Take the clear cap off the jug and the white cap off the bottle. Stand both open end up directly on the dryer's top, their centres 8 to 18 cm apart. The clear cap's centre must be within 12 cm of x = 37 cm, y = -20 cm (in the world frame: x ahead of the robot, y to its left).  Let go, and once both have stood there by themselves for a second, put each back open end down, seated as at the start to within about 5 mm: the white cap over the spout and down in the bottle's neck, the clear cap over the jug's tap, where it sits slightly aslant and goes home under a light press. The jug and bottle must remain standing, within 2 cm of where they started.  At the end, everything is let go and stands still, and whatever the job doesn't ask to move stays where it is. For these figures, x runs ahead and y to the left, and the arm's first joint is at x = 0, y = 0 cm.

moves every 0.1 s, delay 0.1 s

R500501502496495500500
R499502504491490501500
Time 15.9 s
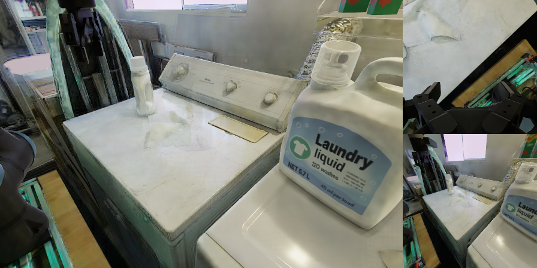C532 R429532391497600498501498400085

R499504508482480500500
R498506512474472500500
R498507516466463498500
R498508519460456496500
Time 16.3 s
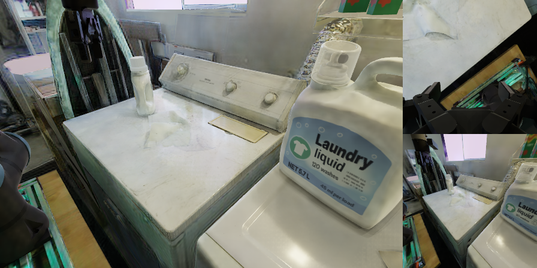C532 R429533393498599485515485402085

R498508521456452493500
R499508523454450490500
R499507525453449487500
R499507527453449484500
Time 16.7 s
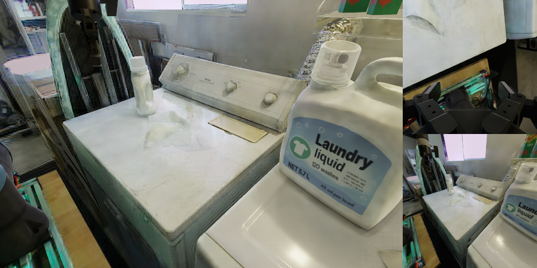C532 R429535398519585451550449430085

R499508529454449482500
R498509532454449481500
R497511535454449479500
R496512539454450478500
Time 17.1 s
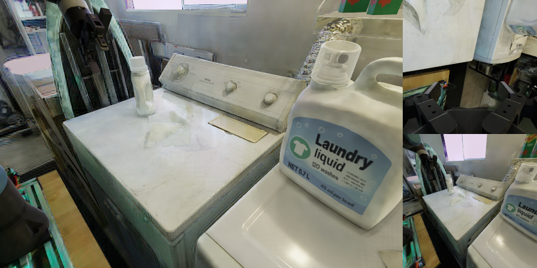C532 R429536403549561439560425473085

R494514544454450477500
R493516549453451477500
R490518556452452477500
R488521562451453477500
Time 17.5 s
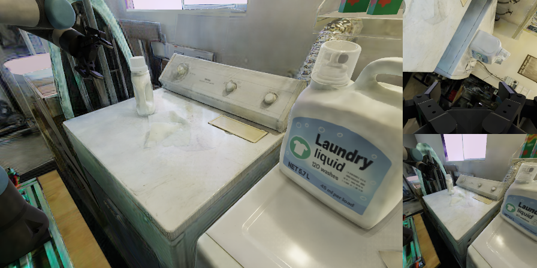C532 R429538413582526449544414527085

R485524570449454478500
R482528577448456479500
R479531583447459481500
R477534588447461482500
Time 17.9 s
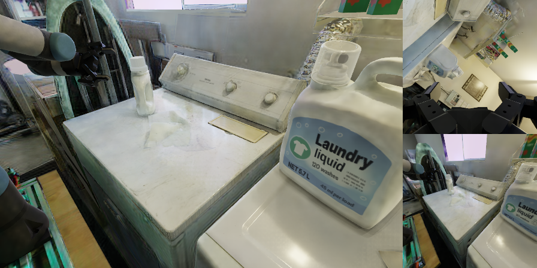C532 R426543432598491485505434575085

R477537592447463484500
R477539594447465485500
R480540590451468487500
R483540585455471489500
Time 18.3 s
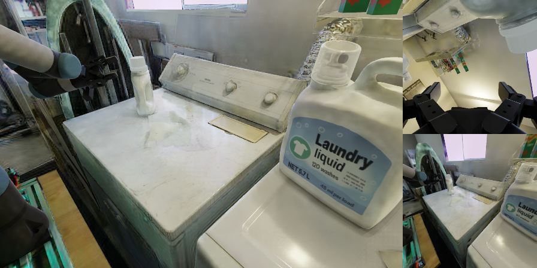C532 R422549451596479517476467591085

R490535569466477492500
R498531554475483494500
R501522535484489496500
R502515520490494498500
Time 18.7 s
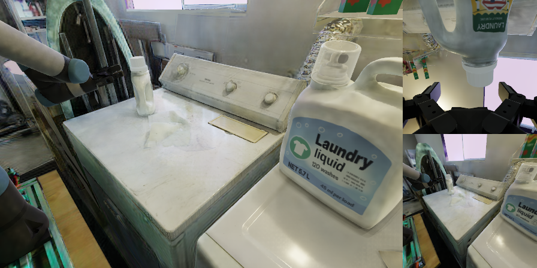C532 R419557469588481543456498590085

R502509510495497499500
R501506505497499500500
R501504502
R501503501
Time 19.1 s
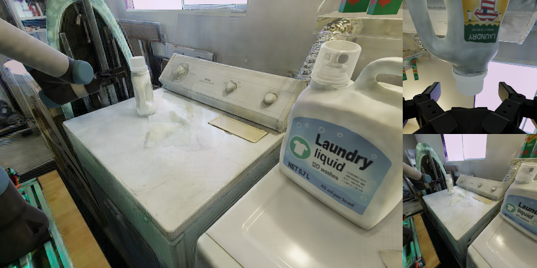C532 R419560472586482547452504588085

R501503500
R501502500
hold
hold
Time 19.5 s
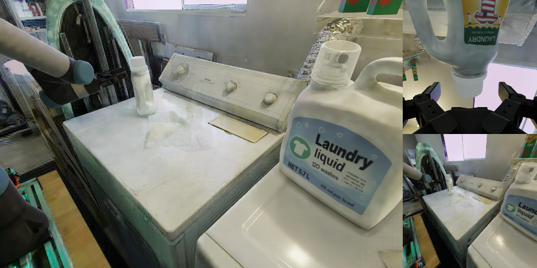C532 R419561473586483548452504588085

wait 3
R506498503
R513497507
R525495513
R534493519
R537493520
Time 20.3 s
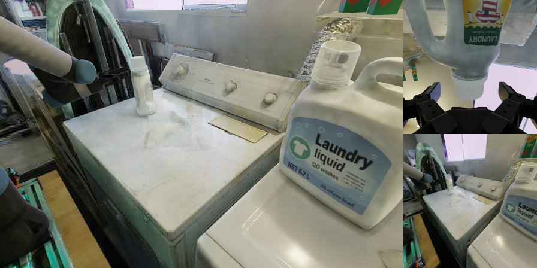C532 R422560474586483547453504588085

R536493520
R531494517500499500500
R526495514
R518497510
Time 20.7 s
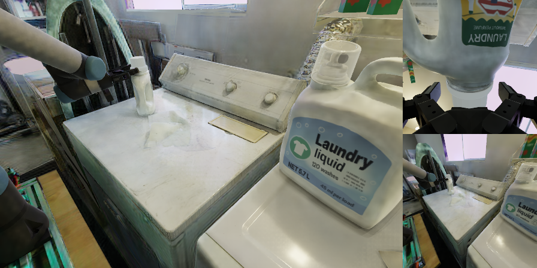C532 R431558479586483548452504588085

R511498506
R506499503
R503500502
R501500501500500500460
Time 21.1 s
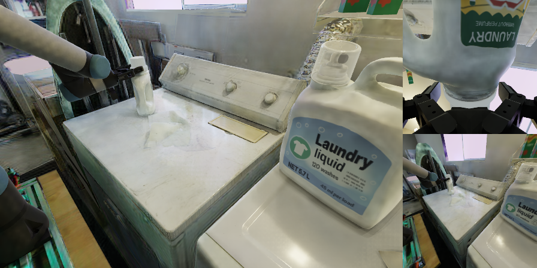C532 R434558480586483548452504588085

R500500501500500500460
R500500500500500500460
hold
R500500500500500500460
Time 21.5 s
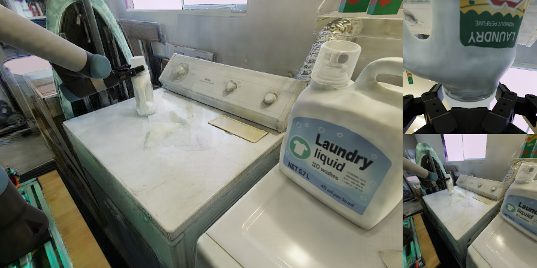C532 R434558481586483548452504588070

R500500500500500500460
R500500500500500500460
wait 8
R500492500
R500483500
R500466500
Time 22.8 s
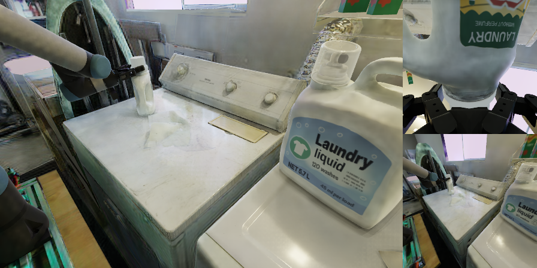C532 R434557481586483548452505588070

R500450500
R510442484512500506490
R520439468523500513490
R532449450536501519490
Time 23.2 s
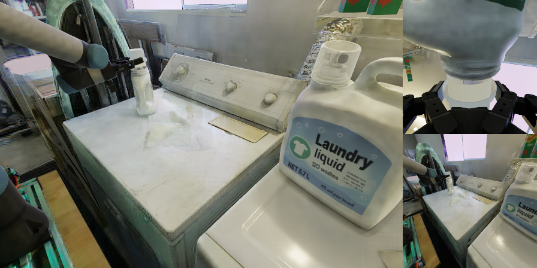C532 R435548480586483548452502588070

R540460436546502524490
R546472428552503526490
R549482423556504527490
R550490421558505526490
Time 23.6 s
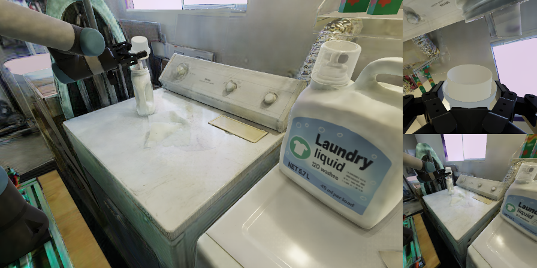C532 R446537464591485540458458580070

R550495420560506524490
R549501419561507523490
R549505419562507521490
R548511419562508520490
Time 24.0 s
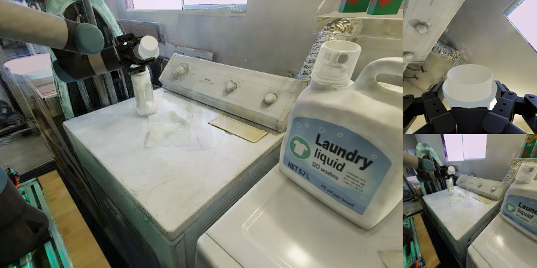C532 R458536445595487527475417549070

R548515419562509518490
R547521420563510516490
R546526420563511515490
R545531421563513513490
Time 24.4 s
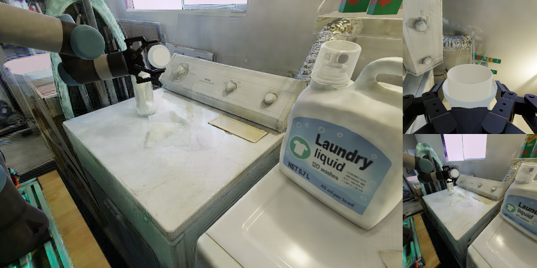C532 R470540426599491514491400501070

R544536422562513512490
R542541423562515510490
R541545424561515509490
R540550425560516507490
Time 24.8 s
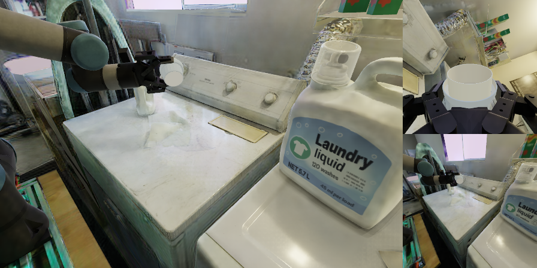C532 R480547410600497501498410457070

R539554426560517506490
R538559428559518504490
R537563430558519503490
R535569433556520501490
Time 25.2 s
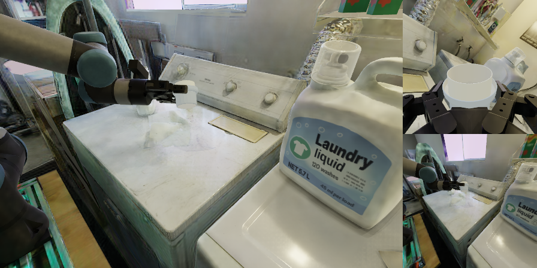C532 R491561390599506486492446416070

R534574435553520500490
R529579445545518499490
R524581453538516498490
R516573467527511498490
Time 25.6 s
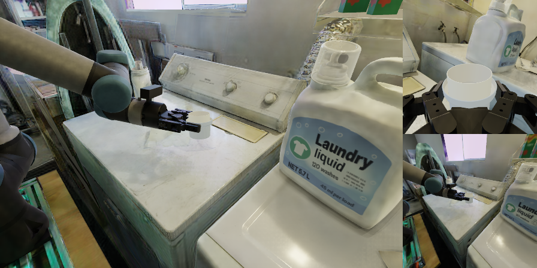C532 R500579376596514475477485404070

R509564478517507499490
R504550488510504499490
R501539494505502500490
R499526497
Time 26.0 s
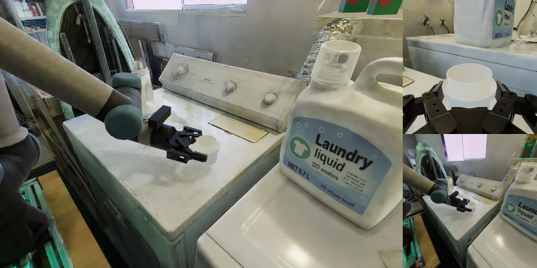C532 R502593371594517471471499404070

R498517498
R498510499
R498506499
R498504499
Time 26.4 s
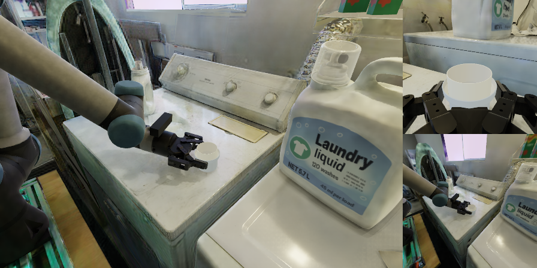C532 R502596371594517471471500404070

R498502499
R499502499
hold
hold
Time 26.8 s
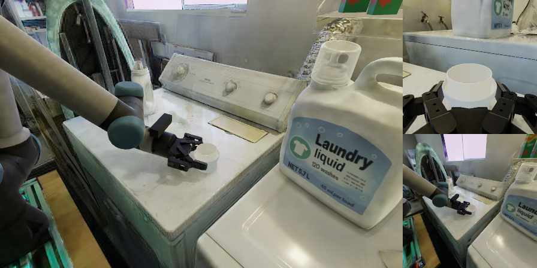C532 R502597371594517471471500404070

hold
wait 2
R500499500500500500515
R500499500500500500515
R500499500500500500515
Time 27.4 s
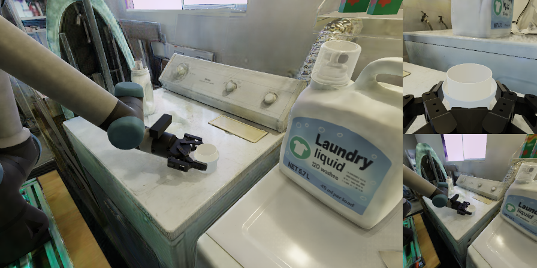C532 R502597370594518471471500404070

R500499500500500500515
R500499501500500500512
hold
hold
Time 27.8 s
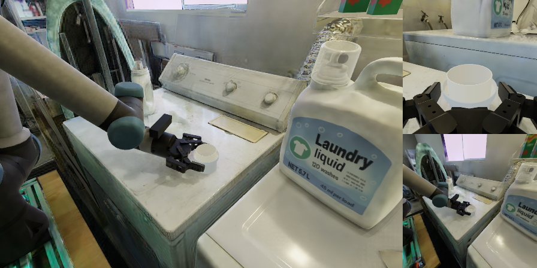C532 R502597371594518471471500404084

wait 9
R497492500
R494483501
R490464503497500500500
R487448504494500501500
R493433503480499504500
R500423501467498507500
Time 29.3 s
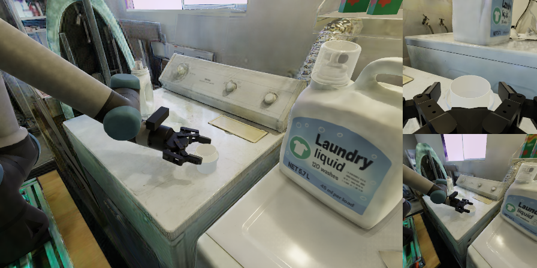C532 R500590371594517471471498404084

R511422499453498511500
R520424496444498514500
R528430495438499516500
R533435493435500518500
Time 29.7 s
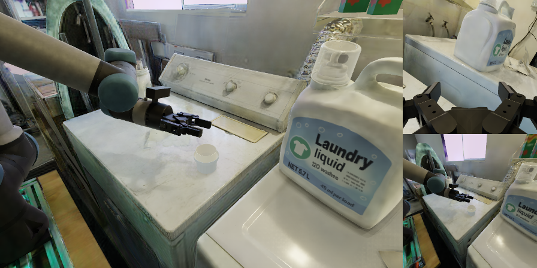C532 R503569371593513466475458413084

R537441492433501520500
R539445491432502522500
R541450490432504523500
R542453489432505524500
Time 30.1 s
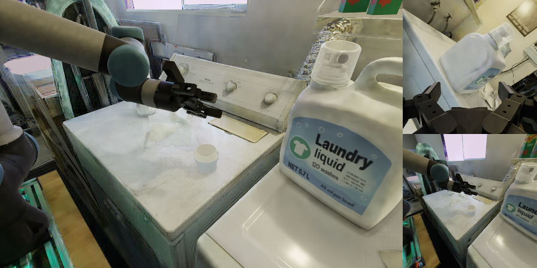C532 R511554370591507460485415450084

R543457488432506526500
R544460487433507527500
R544464486433509529500
R545467485434510530500
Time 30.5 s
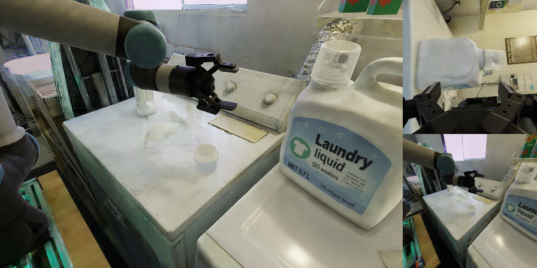C532 R522543367588501453503400505084

R546471484434512531500
R547474483435513532500
R547477483436514533500
R548478482437515534500
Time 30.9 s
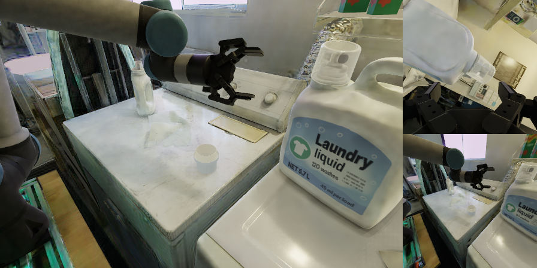C532 R531536365585496447526417549084

R545481483442515533500
R542483484447515531500
R534488487458512526500
R527491489467510521500
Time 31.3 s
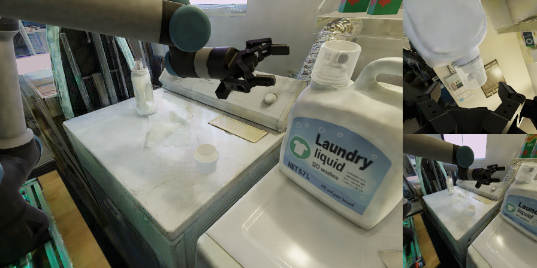C532 R543530361579489440553465577084

R518496492478507515500
R512499494487505509500
R507501495493503505500
R505503496496502503500
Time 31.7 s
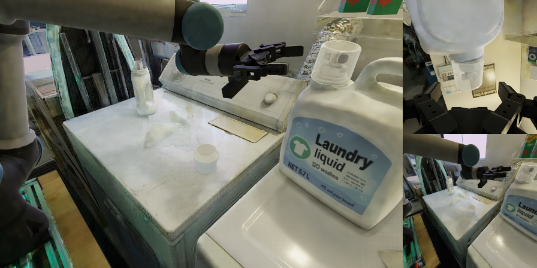C532 R546528360577487438560484578084

R503503497
R503504497
R502504498
R501503498
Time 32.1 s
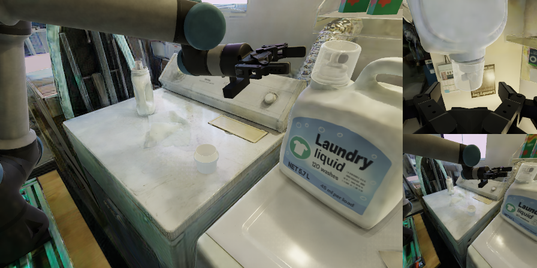C532 R547528359577487438561487578084

R501502499
hold
hold
hold
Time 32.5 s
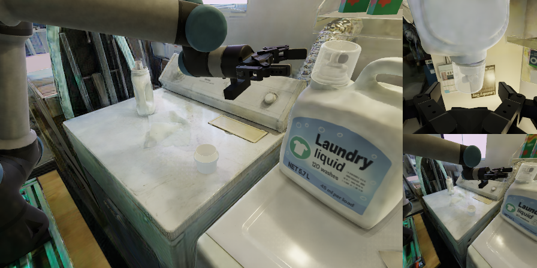C532 R547529359577487437561487578084

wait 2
R505498496
R511498491
R521497482
R529497475500501500500
R532497473
R531497473
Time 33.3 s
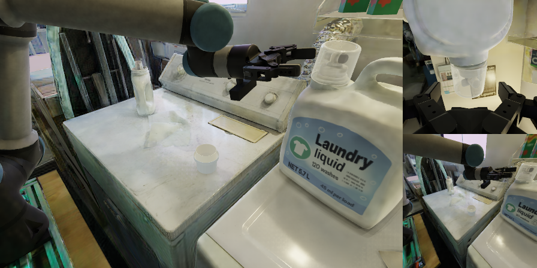C532 R553528354577487437562487578084

R527497477
R522498481
R516499487
R510500492
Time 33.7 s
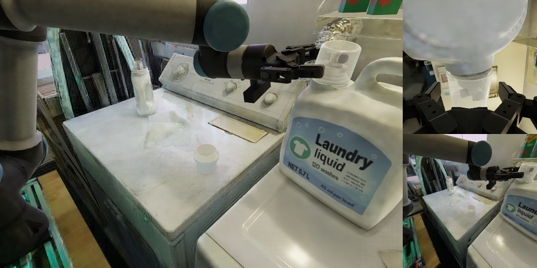C532 R559527349576487437562487577084

R506500496
R503500498
R501500499500501500460
R501501499500501500460
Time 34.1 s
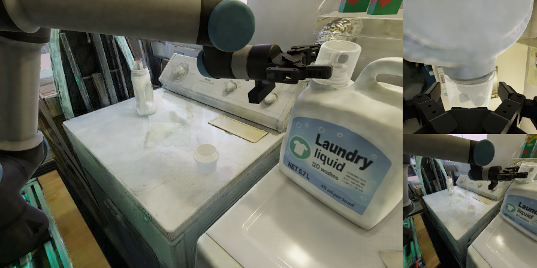C532 R560527348576487437562487577084

R500501499500501500460
hold
R500500500500500500460
R500500501500500500460
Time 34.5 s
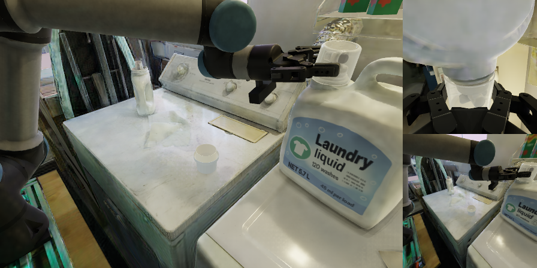C532 R560527348576487436563487577060

R500500501500500501460
R500500501500500501460
hold
hold
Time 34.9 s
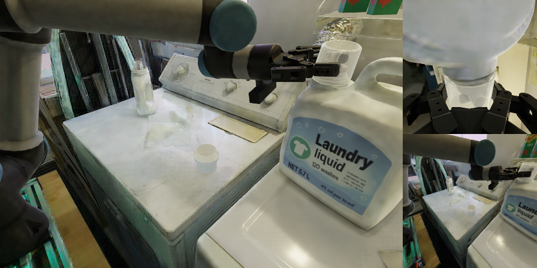C532 R560527348576487436563487577060

hold
hold
hold
hold
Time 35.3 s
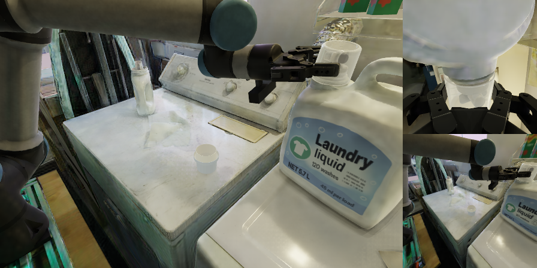C532 R560527348576488436563487577060

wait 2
R500491499
R499482497
R499464494
R498448491
R482441487509492494490
R465440485518484489490
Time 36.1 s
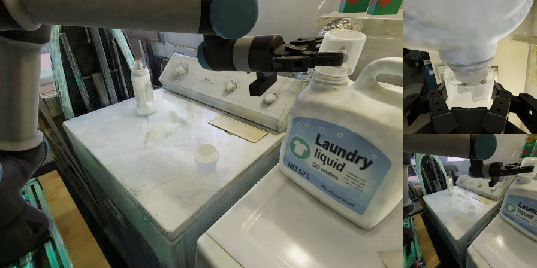C532 R560521347576488436562487577060

R447453484530476484490
R434467484539471482490
R425484485547469483490
R420496487553469485490
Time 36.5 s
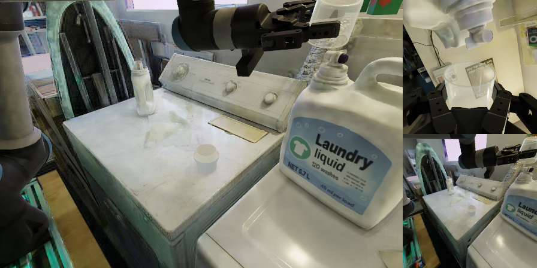C532 R548508343587491451542460581060

R419510489558471488490
R419520491562474491490
R422532494566477494490
R424541497568480497490
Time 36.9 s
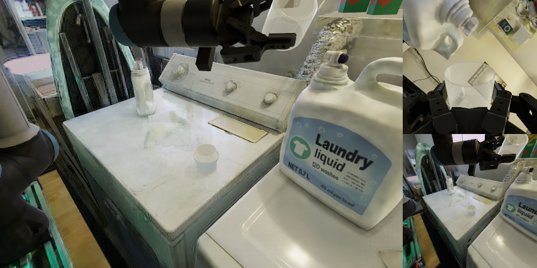C532 R530511341596501472518421559060

R429551499569484500490
R432558501570487502490
R437565503569490505490
R440570504569492506490
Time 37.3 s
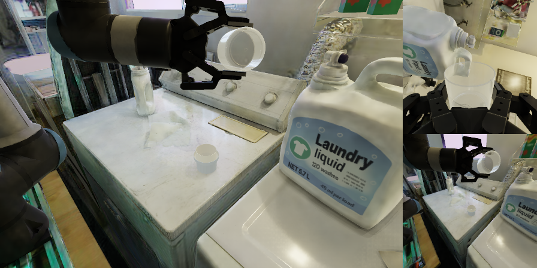C532 R513523340599512490513401508060

R444575506568495507490
R446579507568496508490
R449582507567498509490
R451584508566500509490
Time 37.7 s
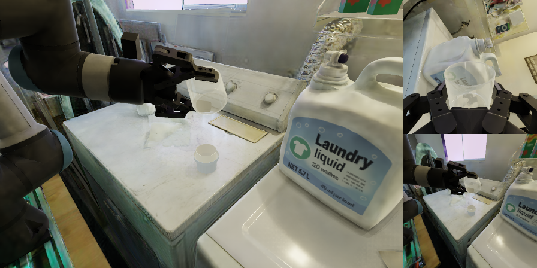C532 R500541342598520504520413454060

R453586508565501510490
R455588508563503510490
R458591507560504509490
R460593507558504508490
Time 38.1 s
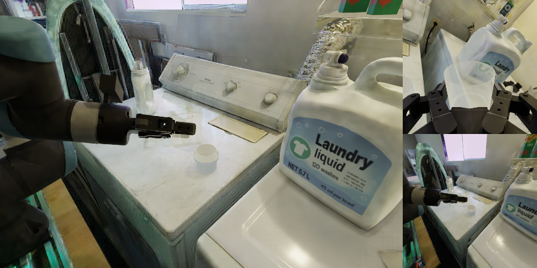C532 R490562343596523515525451416060

R465593506550505507490
R470593506543504506490
R478580505530503504490
R485569504520502503490
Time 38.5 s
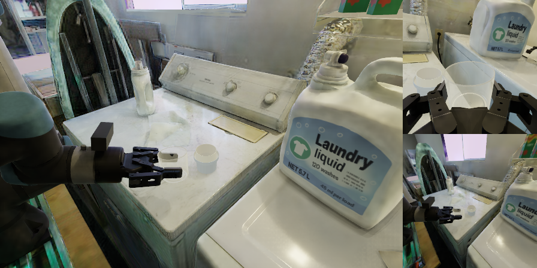C532 R482585344595521521524490403060

R490552503511502502490
R494540502506501501490
R496527501503501500490
R498517501
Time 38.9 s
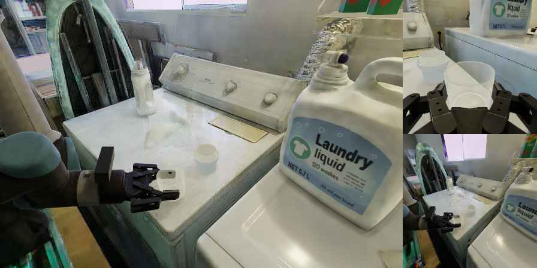C532 R480597345595520522523499403060

R498509500
R499505500
R499503500
R499502500
